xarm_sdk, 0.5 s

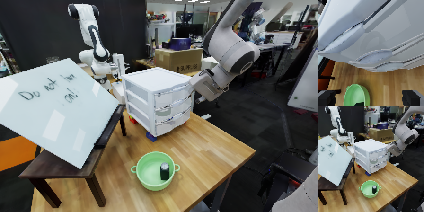R 458 -33 258, 39 59 -70, 8 -79 -61, 78. Camera 74 387 536, 74 -45 -50, -54 -84 -3
arm.set_servo_cartesian([458.2, -32.9, 258.0, -139.0, -21.0, -11.2])
arm.set_gripper_position(850)

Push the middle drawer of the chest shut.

finish()
